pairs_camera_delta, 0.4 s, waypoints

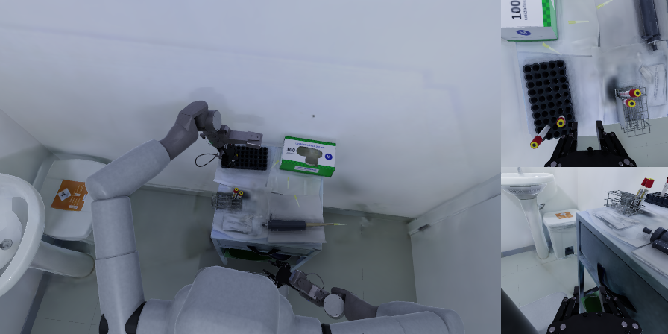R 68 366 1141, -80 -32 50, 53 -77 35, 30. L -60 -18 1131, 28 48 83, -18 88 -45, 29. Camera 1147, 2 -41 -91

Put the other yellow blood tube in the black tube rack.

R: position x=+0 y=+0 z=+0 rotation rx=+0.0 ry=+0.0 rz=-0.1 grip=-1 | L: position x=+14 y=+84 z=-31 rotation rx=-8.0 ry=+7.0 rz=+22.1 grip=+1
